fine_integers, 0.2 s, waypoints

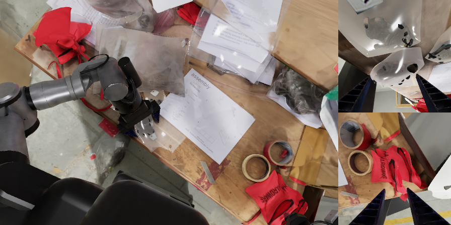R 170 -416 142, 25 2 -97, -46 -88 -14, 44. L 251 106 16, -24 -39 -89, 86 -51 0, 89. Camera 198 -7 984, 14 6 -99, 41 -91 0
17018,-41616,14173,-29427,7482,-3705,4412,25096,10606,1627,24753,14025,-6017,8882

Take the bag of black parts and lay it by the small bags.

16943,-41618,14055,-29359,7600,-3663,4368,25102,10605,1650,24749,14037,-6028,7490
